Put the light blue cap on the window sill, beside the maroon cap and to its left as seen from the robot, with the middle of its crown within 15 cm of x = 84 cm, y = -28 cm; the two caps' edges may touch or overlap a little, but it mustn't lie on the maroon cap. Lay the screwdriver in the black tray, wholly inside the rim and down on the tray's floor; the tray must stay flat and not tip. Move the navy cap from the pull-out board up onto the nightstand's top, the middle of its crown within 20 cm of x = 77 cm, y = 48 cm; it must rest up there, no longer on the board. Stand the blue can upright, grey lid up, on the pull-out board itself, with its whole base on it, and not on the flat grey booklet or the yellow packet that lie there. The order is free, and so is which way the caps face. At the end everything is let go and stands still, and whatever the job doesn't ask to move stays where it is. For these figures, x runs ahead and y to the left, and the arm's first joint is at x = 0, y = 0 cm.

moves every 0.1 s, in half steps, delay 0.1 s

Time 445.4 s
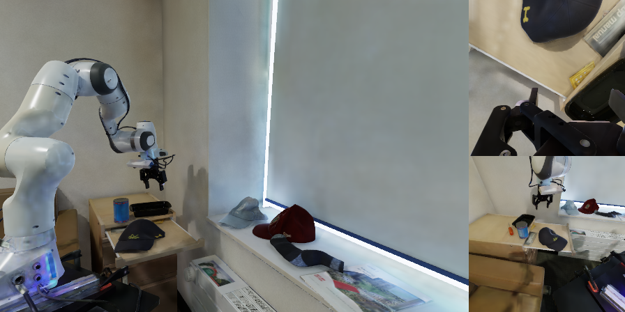C507 R399593594507599514407501538085e381470482

R297522518497470503500e457520523
R325518509497474503500e464518518
R411512504499486501500e483514512
R465508505497494500500
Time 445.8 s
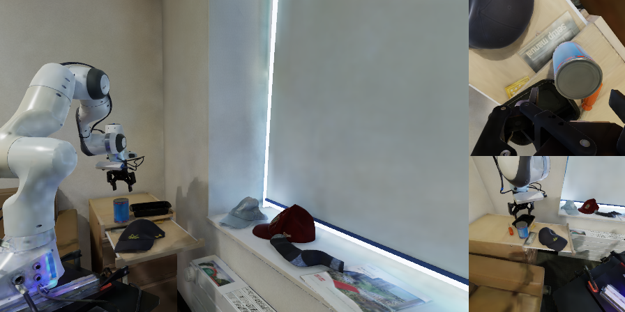C507 R361596597503599514402500521085e372472485

R497504506
R507502507
R507502504
R506504503
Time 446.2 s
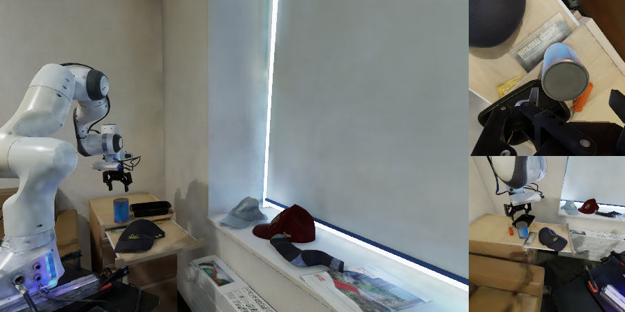C507 R358596597503599515402500519085e371473486

R504504501
hold
hold
R496500499
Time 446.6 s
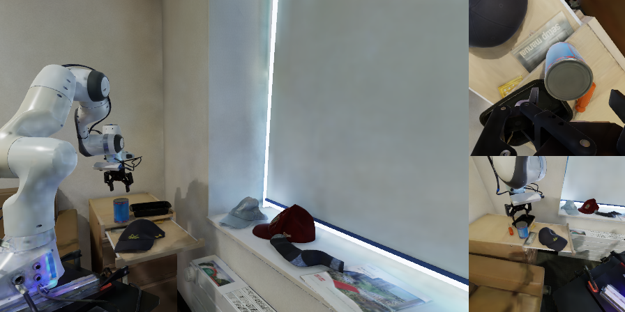C507 R359597598503599513402501519085e371474486

R497498497
hold
hold
hold
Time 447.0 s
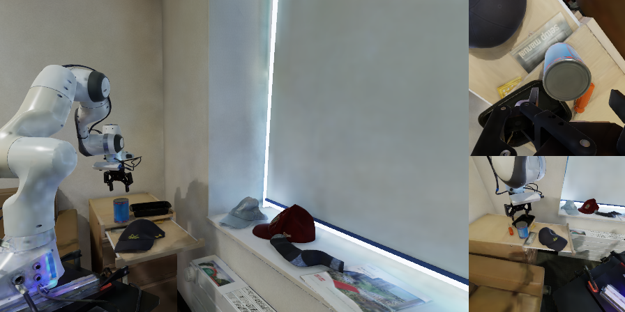C507 R359597598503599513402501519085e371474487

hold
R503528503
R503554506
R505570510
R503560514
R503554520
R504544523507502501500
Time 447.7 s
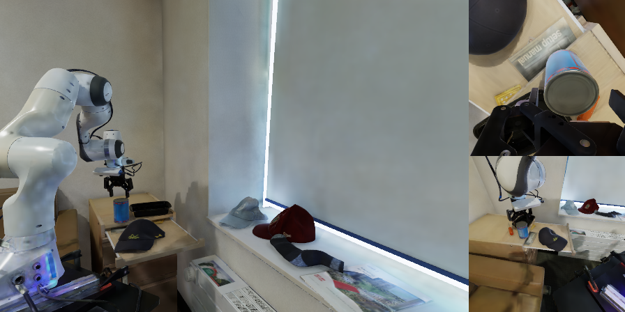C507 R359605597503599510402501519085e372478490

R504538523508502500500
R505534521508502500500
R503530520507502498500
R502526518506500500500
